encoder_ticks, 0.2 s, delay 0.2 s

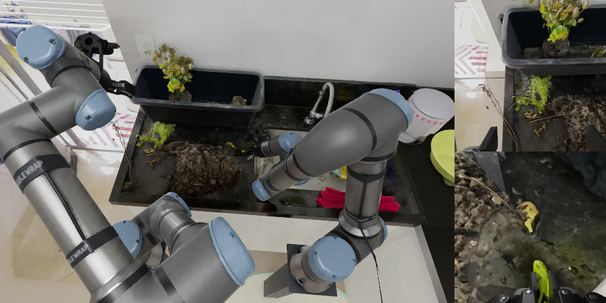R joints -53 -116 -139 18 99 -13, 470 -63 16, 35 46 -82, 80 -61 0, 15. L joints -45 -52 -109 -86 70 42, 372 359 443, 50 2 -86, -2 -100 -3, 87. Camera -159 -3 993, 54 3 -84, 7 -100 1
1450,732,469,2257,3172,1898,15,1535,1454,804,1074,2845,2526,87

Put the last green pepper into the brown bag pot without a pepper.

1455,774,478,2208,3169,1901,15,1535,1454,804,1074,2845,2526,88
